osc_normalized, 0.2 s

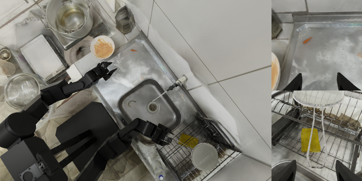R 540 -283 350, 41 -78 -48, -88 -47 3, 54. L 521 267 275, 87 4 -49, 3 -100 -2, 47. Camera 489 -26 1287, 6 8 -99, 81 -58 0

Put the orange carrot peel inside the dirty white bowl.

[-0.117, 0.229, 0.004, -0.131, -0.100, 0.150, -0.10, 0.244, 0.112, -0.142, 0.005, 0.045, 0.032, 0.00]
